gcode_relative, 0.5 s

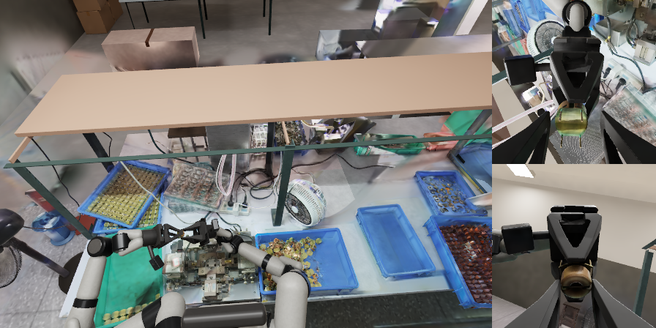R 342 185 388, -34 75 57, 94 19 30, 27. L 334 203 402, 34 -76 -56, 10 62 -78, 44. Camera -124 -57 1288, 67 -1 -74, -4 -100 -3

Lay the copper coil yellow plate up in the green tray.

T1 G91 G1 X0.1 Y-0.2 Z0.8 A0.0 B0.0 C0.0 S16.5
T2 G91 G1 X-0.4 Y-0.3 Z1.8 A0.4 B0.0 C-0.1 S16.8
